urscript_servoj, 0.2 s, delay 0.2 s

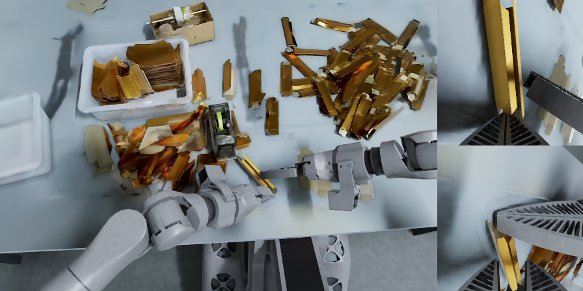R joints -18 -51 -95 -103 -59 31 6, 451 86 48, 11 75 -65, -37 64 67, 28. L joints 93 70 20 -121 -145 23 31, 404 83 21, 33 -64 -69, 38 -58 72, 0. Camera 204 199 748, 42 2 -91, 3 -100 -1
servoj([-0.3084, -0.8856, -1.6529, -1.7936, -1.0332, 0.5385, 0.1030]) # right
rq_move(196) # right
servoj([1.6179, 1.2258, 0.3566, -2.1157, -2.5381, 0.4021, 0.5454]) # left
rq_move(255) # left

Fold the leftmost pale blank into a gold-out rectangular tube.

servoj([-0.3078, -0.8951, -1.6567, -1.7921, -1.0431, 0.5429, 0.1000]) # right
rq_move(197) # right
servoj([1.6919, 1.2299, 0.3227, -2.1466, -2.5383, 0.3446, 0.5083]) # left
